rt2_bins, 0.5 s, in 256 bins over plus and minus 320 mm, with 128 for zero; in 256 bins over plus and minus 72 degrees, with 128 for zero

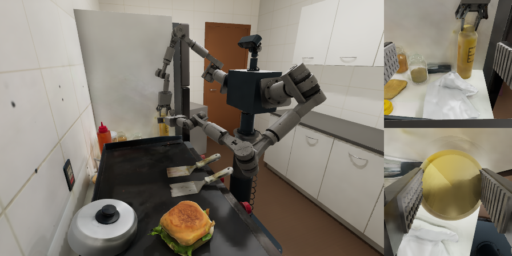R 386 -510 247, 6 -36 -93, -99 -16 0, 46. L 438 -123 333, 10 -98 -17, -100 -10 1, 79. Camera 660 927 657, -32 -88 -34, -94 34 0

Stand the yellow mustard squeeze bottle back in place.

0 129 126 128 127 128 128 33 128 128 128 128 128 128 0
